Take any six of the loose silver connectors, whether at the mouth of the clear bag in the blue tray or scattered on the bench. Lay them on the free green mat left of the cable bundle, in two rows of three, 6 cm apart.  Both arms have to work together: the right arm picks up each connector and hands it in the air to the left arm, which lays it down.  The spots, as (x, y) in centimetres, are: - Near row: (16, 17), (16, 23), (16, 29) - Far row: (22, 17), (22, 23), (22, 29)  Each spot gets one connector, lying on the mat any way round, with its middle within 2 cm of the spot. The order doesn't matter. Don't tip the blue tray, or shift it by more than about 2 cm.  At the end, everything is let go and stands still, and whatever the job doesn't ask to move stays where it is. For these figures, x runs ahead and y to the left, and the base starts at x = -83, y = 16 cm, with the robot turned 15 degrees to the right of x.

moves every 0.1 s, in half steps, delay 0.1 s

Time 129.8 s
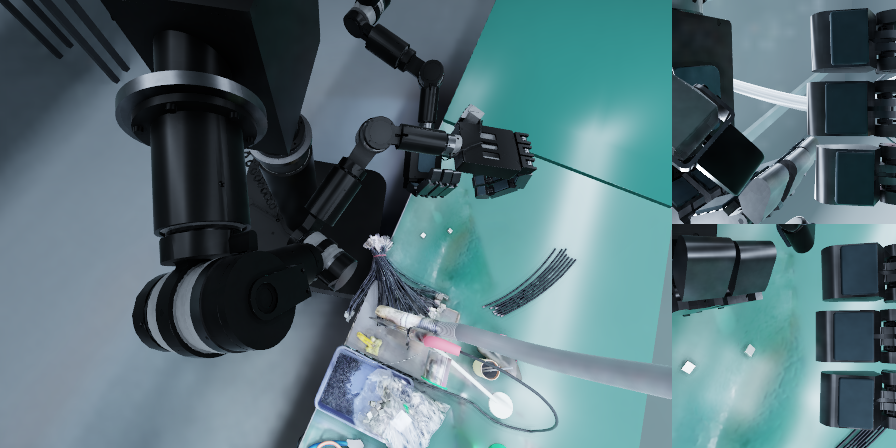C571 R584673344488599501428491569020e484662293 L581682342541423452438515423011e518671463 E500550

B508517500
B508518500
B506513500
B504509500
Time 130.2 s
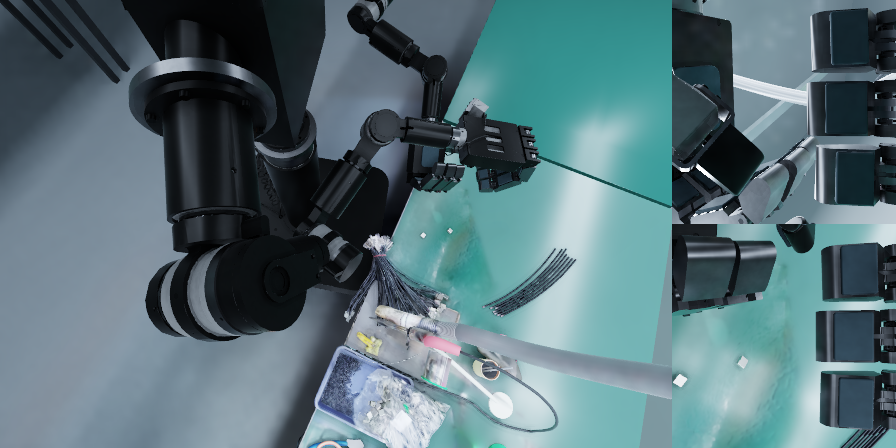C571 R586673348488599501428491569020e487662297 L583682346541423452438515423011e521671467 E500550

hold
hold
hold
hold
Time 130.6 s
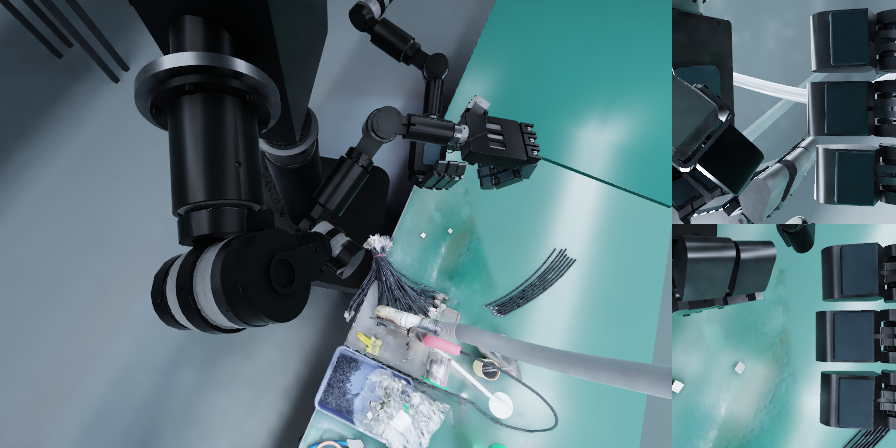C571 R587673349488599501428491569020e488663298 L584682348541423452438515423011e522671469 E500550

hold
R499496486 L500504510
R498494472 L503506522
R499512449 L506510538500500500508
R500532433502498502500 L507512552500500500508
R502566424503498504500e489532419 L508514556500500500506
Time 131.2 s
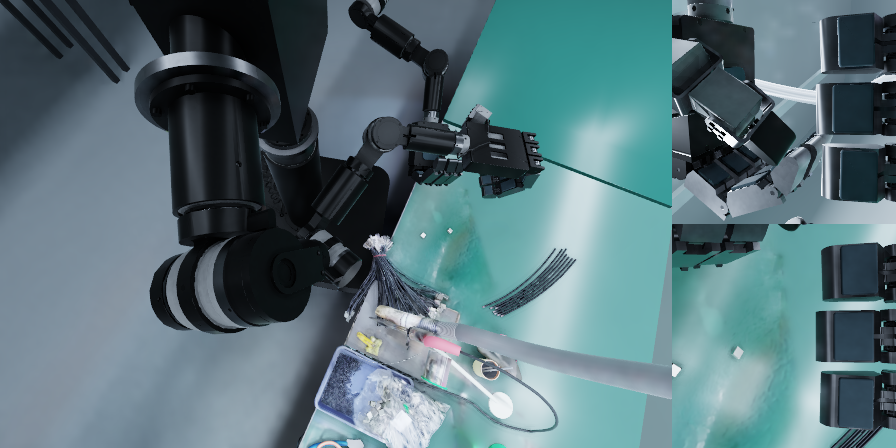C571 R587674342488599501428490569020e486665292 L585683354540422451438516423018e522671473 E500550

R502592424e487530409 L507514554500500500506
R502598424501498504505 L505510542
R502596424501498506505 L503508532
R502594442 L501504516
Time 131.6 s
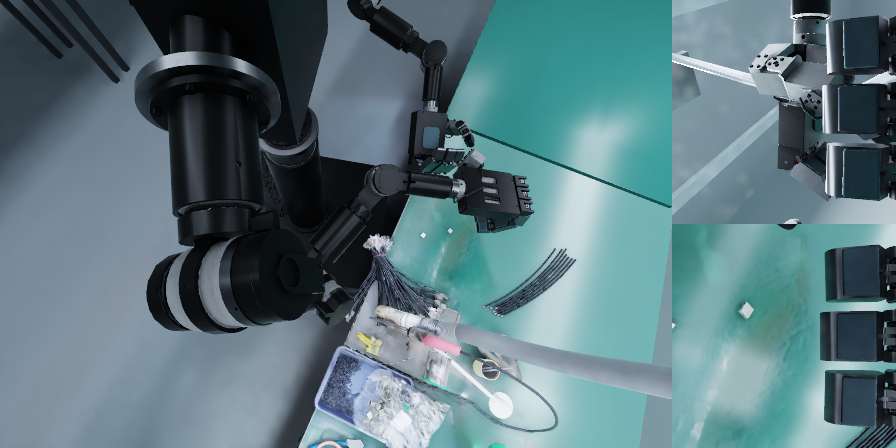C571 R588692326485599503427487568024e483670275 L586686364540422451438516423024e521670480 E500550

R502592459 L501502504
R499590478
R500588492
R500568498
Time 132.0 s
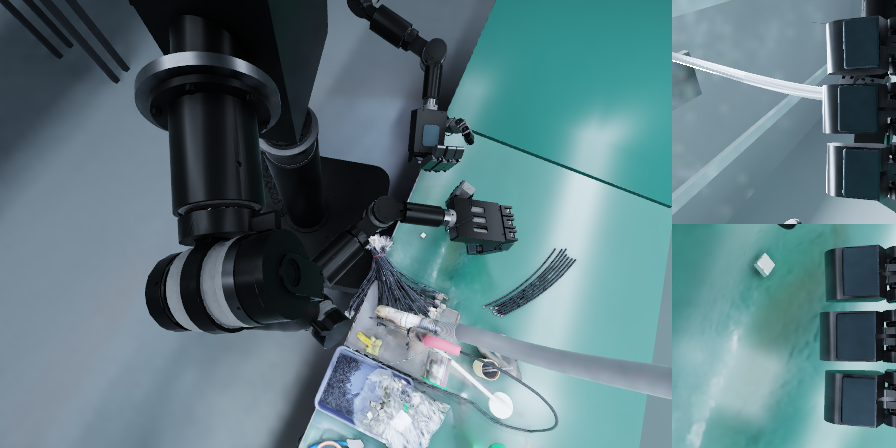C571 R588713319484599504428485568024e481672266 L586686365540422451438516423024e521670482 E500550

R500548498
R502522500
hold
hold
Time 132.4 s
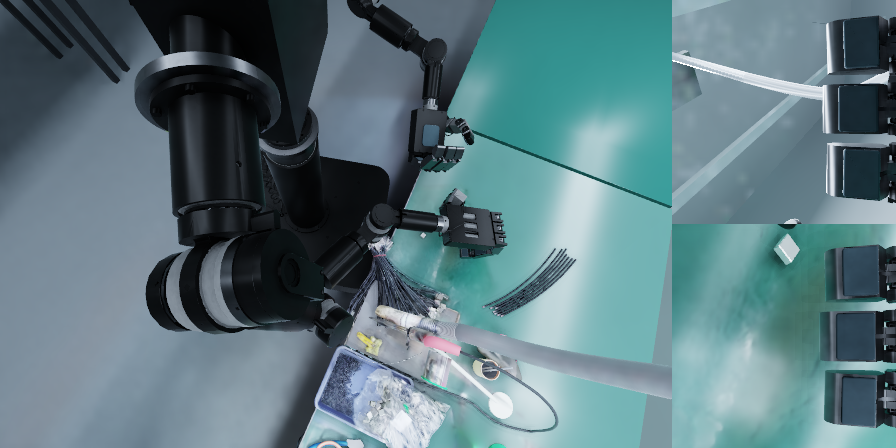C571 R588722319484599504428486568024e482672265 L586686365540422451438516423024e521670482 E500550

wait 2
R500506500
R500510498
R500514498
R498520498
